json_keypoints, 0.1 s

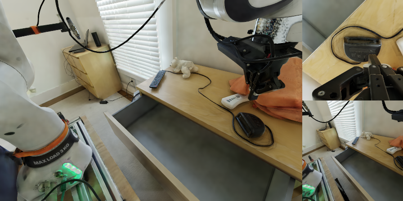R 535 -341 152, 7 -6 -100, 66 75 0, 0. Camera 122 -391 420, 44 65 -62, 76 -64 -13
{"arm": {"points": [525.8, -334.0, 271.6, 528.0, -348.9, 152.1, 541.2, -333.9, 152.2]}}

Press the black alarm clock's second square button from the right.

{"arm": {"points": [542.3, -358.4, 244.5, 546.8, -376.0, 125.4, 560.7, -361.7, 125.5]}}
